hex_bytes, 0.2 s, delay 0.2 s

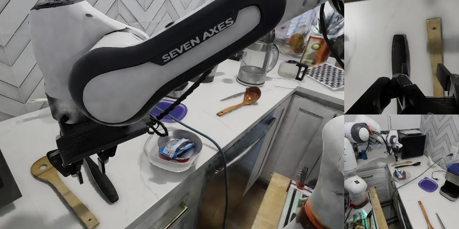R -158 378 337, -2 100 3, -78 0 -63, 45. Camera 476, 3 53 85, 100 -6 0

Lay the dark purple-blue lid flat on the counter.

78572880780280D8857CE
